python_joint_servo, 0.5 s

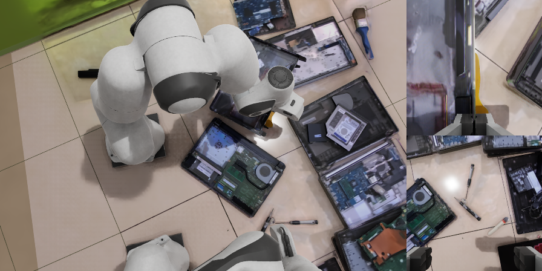R joints 0 -38 1 -158 1 120 45, 334 -223 326, 1 0 -100, 1 -100 0, 78. L joints 14 19 -13 -145 -6 171 4, 481 224 90, 14 -9 -99, 73 -66 16, 3. Camera 178 21 1123, 3 15 -99, 98 -22 0
right.servo_j([0.007, -0.664, 0.017, -2.754, 0.013, 2.098, 0.783])
right.gripper.move(0.078)
left.servo_j([0.240, 0.328, -0.234, -2.532, -0.105, 2.985, 0.067])
left.gripper.move(0.003)

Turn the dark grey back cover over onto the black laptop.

left.servo_j([0.716, 0.034, -0.800, -2.646, -0.932, 2.838, 0.899])
left.gripper.move(0.000)
